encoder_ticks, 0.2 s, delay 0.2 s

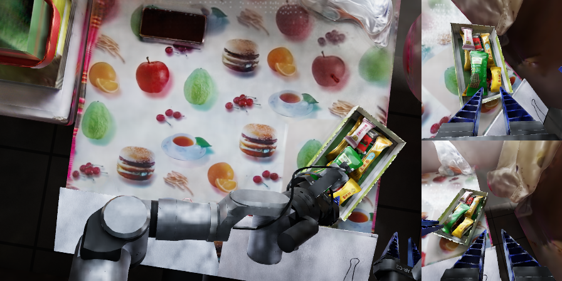R joints -20 -86 88 -143 40 77 33, 254 -339 144, 79 -16 -59, -21 -98 -1, 33. L joints -60 19 -76 -90 33 44 31, 331 -184 93, 29 -61 -73, -64 -70 33, 37. Camera 363 105 1084, 4 1 -100, 15 -99 0
1823,1071,3054,426,2499,2928,2424,33,1361,2262,1181,1027,2421,2554,2403,37

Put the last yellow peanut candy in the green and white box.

1823,1071,3054,426,2499,2928,2424,33,1388,2367,1193,864,2371,2632,2357,37
